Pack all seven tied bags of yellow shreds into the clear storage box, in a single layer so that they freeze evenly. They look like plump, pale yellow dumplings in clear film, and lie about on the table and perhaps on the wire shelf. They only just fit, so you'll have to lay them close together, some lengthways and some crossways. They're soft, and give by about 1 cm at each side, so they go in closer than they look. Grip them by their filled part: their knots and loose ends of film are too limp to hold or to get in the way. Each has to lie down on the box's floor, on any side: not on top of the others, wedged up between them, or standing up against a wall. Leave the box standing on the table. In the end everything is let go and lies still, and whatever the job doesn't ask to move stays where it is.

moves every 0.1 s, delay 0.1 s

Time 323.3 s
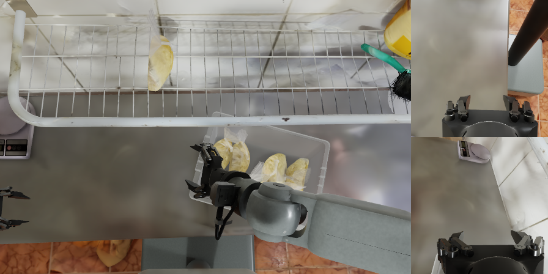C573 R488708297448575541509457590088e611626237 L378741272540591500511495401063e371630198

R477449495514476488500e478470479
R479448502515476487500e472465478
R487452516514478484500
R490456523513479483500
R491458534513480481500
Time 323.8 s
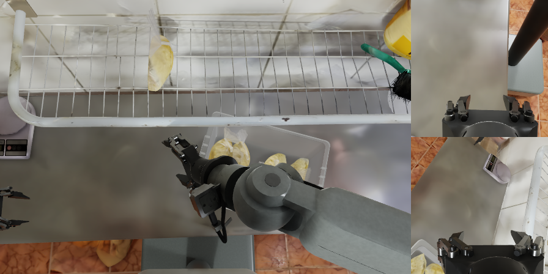C573 R479685297449578535461442572088e600614231 L378741272540591500511495401063e371630198

R493460540513480479500
R495465545512482479500
R496469547510483480500
R497473548510484479500
R498474551511484479500
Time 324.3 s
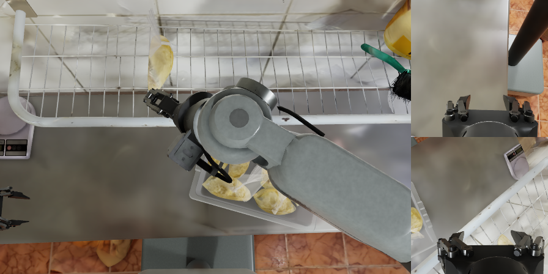C573 R478667318466586537422452540088e581605238 L378741272540591500511495401063e371630198

R499477549510485479500e457497529
R499478549510486479500e458501529
R496483539508488483500
R496487530506491487500
R497494515503496493500
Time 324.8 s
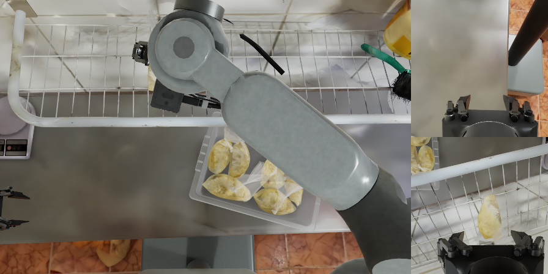C573 R480656341486588546403478513088e563603249 L378741272540591500511495401063e371630198

R497498504501499497500
R498501499
R498500499
R498500499
R498500499
R498500499
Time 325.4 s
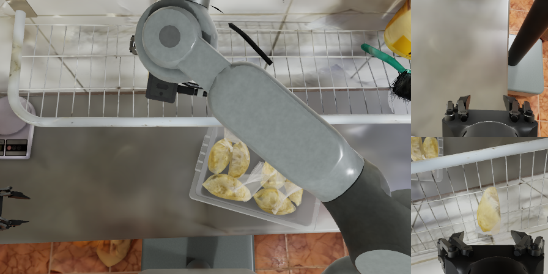C573 R479655344489588547402482510088e559603251 L378741272540591500511495401063e371630198

hold
hold
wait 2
R495518504499498500500
R491537508498496499500
R491553510497497498500
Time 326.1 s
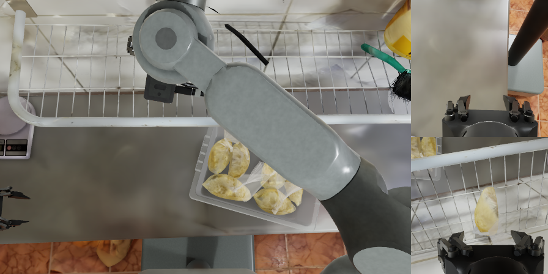C573 R477658345488587547402482508088e559604253 L378741272540591500511495401063e371630198

R492557512497498498500
R494547511e502517526
R497536509e505517524
R496519503
R499507500
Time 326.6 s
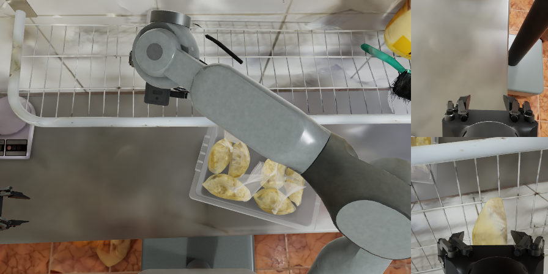C573 R474679351489589545401485506088e558610262 L378741272540591500511495401063e371630198

hold
hold
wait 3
R500500500501500500460
R500500500501500500460
R500500500500500500460
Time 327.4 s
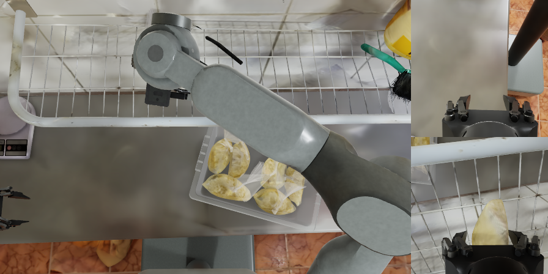C573 R474681351488589544401484506068e558611263 L378741272540591500511495401063e371630198

R500499500500501500460
R500499500500500500460
R500500501500500500460
R500500501500500500460
R500500501500500500460
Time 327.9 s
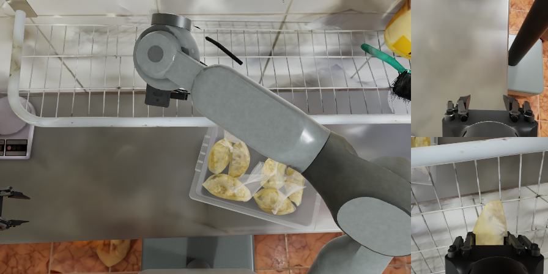C573 R474680350488589544401484506042e559611263 L378741272540591500511495401063e371630198

hold
R501483498501500501490
R503466496502500502490
R510458476504498504490
R519461457504496505490
R526475440503494504490e559495461
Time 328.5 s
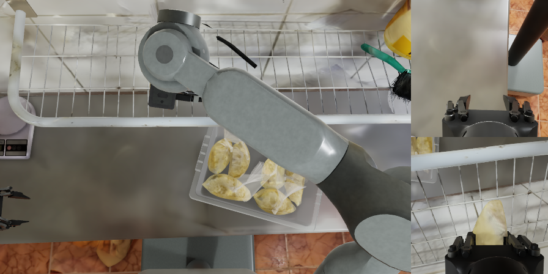C573 R476670345485587546402481504041e565609257 L378741272540591500511495401063e371630198

R529484435503493504490e562502459
R530494433502493504490
R531496435502494504490
R531504436503495503490
R531511437503496502490
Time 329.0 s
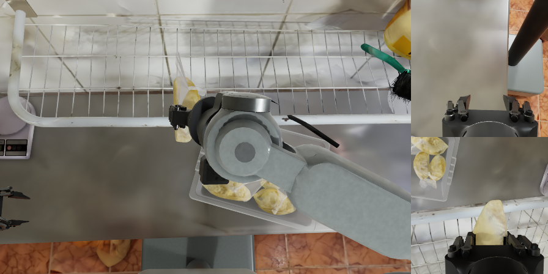C573 R490666313475585547403476493041e592610238 L378741272540591500511495401063e371630198

R531525441502497500490
R531534447
R531548462500501497490e531524474
R531556477499503496490e522520484
R532564494496505495490
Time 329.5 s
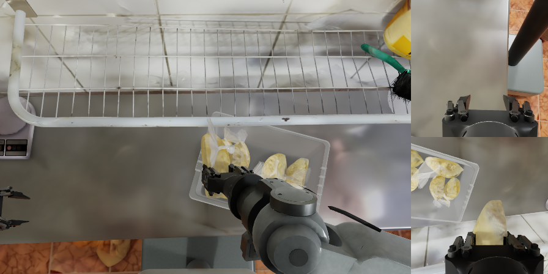C573 R505683289476584548403478491041e611621224 L378741272540591500511495401063e371630198

R531566502495505494490
R529567510494506494490
R528567513494507494490
R529567516494508495490
R529568516494507494490
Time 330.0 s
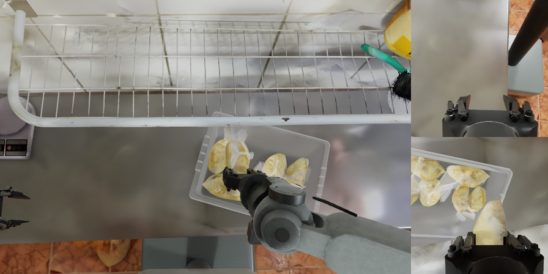C573 R519713295489588546401486503041e614626230 L378741272540591500511495401063e371630198

R530569516494507494490
R530568515495507494490e494514542
R530568514495507495490e495519542
R529568515496507496490
R529563514497507496490
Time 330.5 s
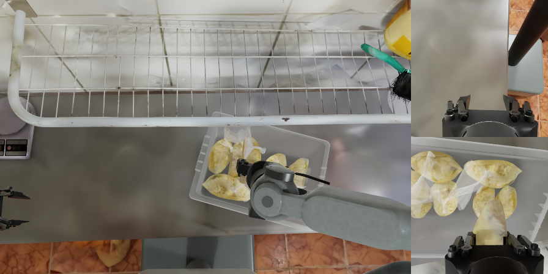C573 R534744307502590543401494516041e610632247 L378741272540591500511495401063e371630198

R527559512498506496490
R522549509498504496490
R519541505498503497490e496520523
R510523502e501514512
R504510497
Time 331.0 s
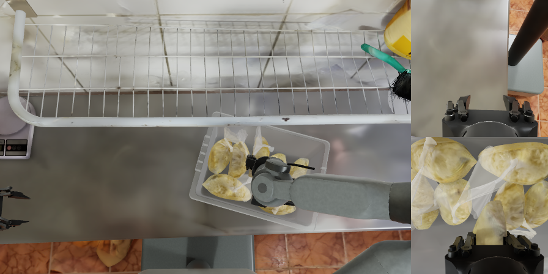C573 R544766313510590542403500523041e607639261 L378741272540591500511495401063e371630198

R500501498
hold
hold
R500504499
R500507499
R500510498
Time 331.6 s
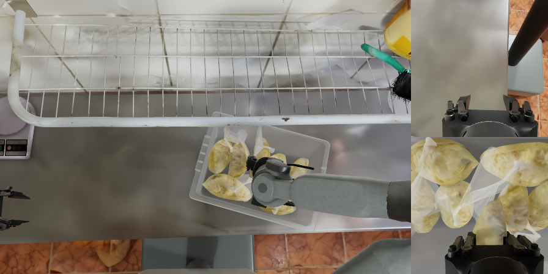C573 R545769313510591541403500525041e607641262 L378741272540591500511495401063e371630198

R501510498
R501510499500499499490
R501510499
R501510498
R501510498
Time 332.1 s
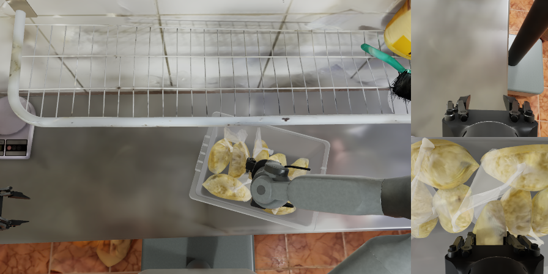C573 R545773313510590541403500524040e606643265 L378741272540591500511495401063e371630198

R501510498
R501510498
R500510498
R500510498
R500510499
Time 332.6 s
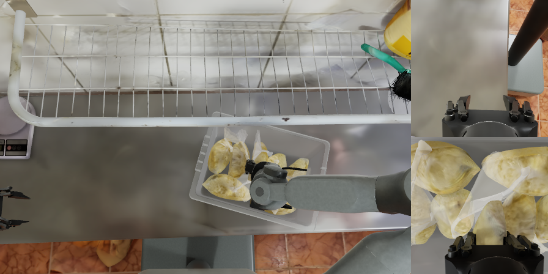C573 R545778312510590541403500524040e605645268 L378741272540591500511495401063e371630198

R501510499
R501510499
R501511498
R500510498
R500510499
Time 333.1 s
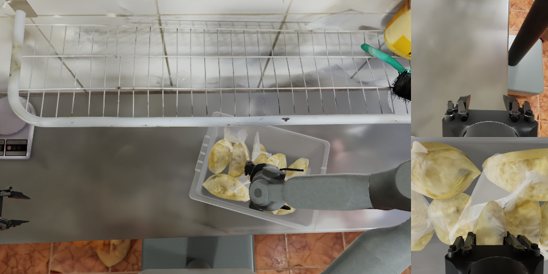C573 R545782312510590541403500524040e603648270 L378741272540591500511495401063e371630198

R500510499e502512504
R501510499e503513504
R500510499
R500509500
R499506500
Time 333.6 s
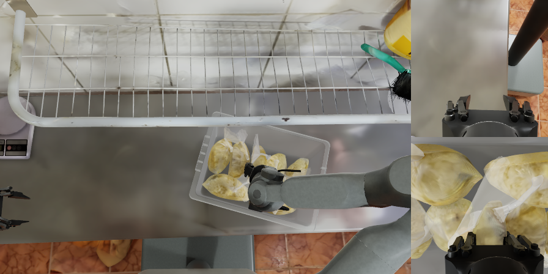C573 R545787311511591541403501524040e603652273 L378741272540591500511495401063e371630198

R499503500
hold
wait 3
R498500501500499499514
R497499501500499499511
R497499500500500500509
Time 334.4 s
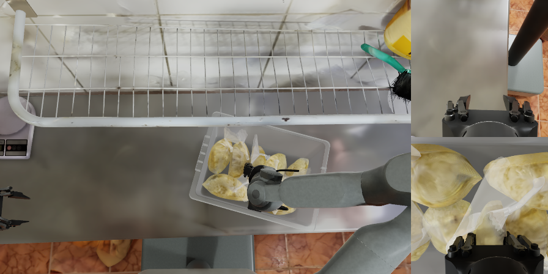C573 R545788312511590541403501523044e603653273 L378741272540591500511495401063e371630198

hold
R499485500
R499469500
R508452497499500499500
R519445491497499497500e529474452
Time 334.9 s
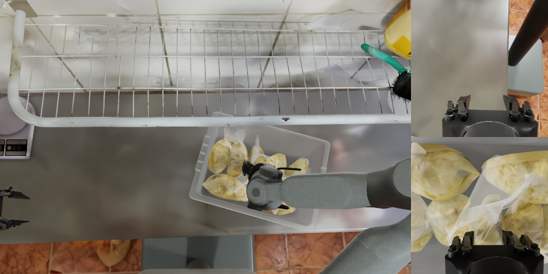C573 R544783312511591540403502523050e603650271 L378741272540591500511495401063e371630198

R533447485495501495500e533480443
R542453481493503494500
R546459476490506494500
R546461474489509496500
R545463475488513500500
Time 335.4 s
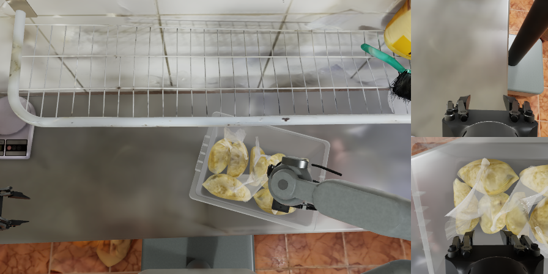C573 R564758299523594523405517524050e618640244 L378741272540591500511495401063e371630198

R543464475488517503500
R539468479489521508500e515506450
R535472481489522512500e511506453
R534477487491521512500
R527483492493519513500
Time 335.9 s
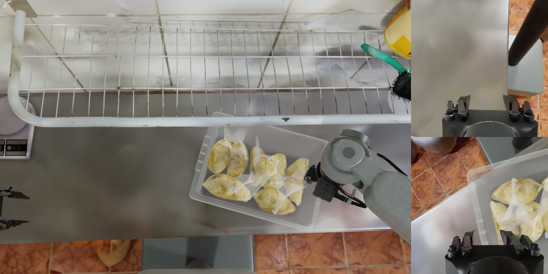C573 R584743286516599494414517548050e626643221 L378741272540591500511495401063e371630198

R519490495495514513500e498493476
R519491497497511509500e494486481
R513494498499506504500
R506498500
hold
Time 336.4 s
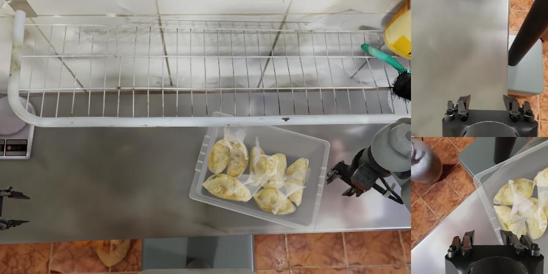C573 R592738284498599486422508563050e626642211 L378741272540591500511495401063e371630198

hold
hold
hold
hold
hold
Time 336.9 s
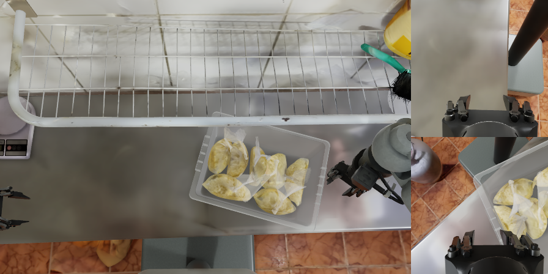C573 R592739283498599486422508563050e626642211 L378741272540591500511495401063e371630198

hold
hold
hold
hold
hold
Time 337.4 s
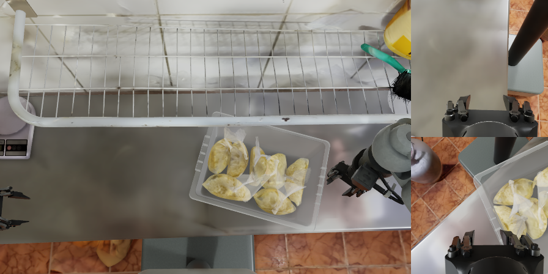C573 R592739283498599486422508563050e626642211 L378741272540591500511495401063e371630198

hold
hold
hold
hold
hold
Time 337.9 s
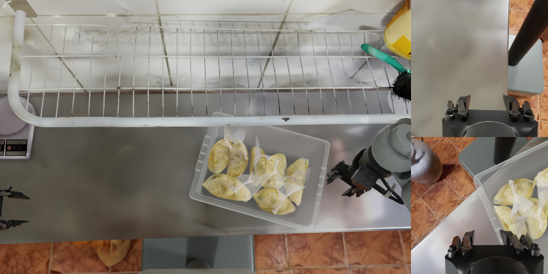C573 R592739283498599486422508563050e626642211 L378741272540591500511495401063e371630198

done
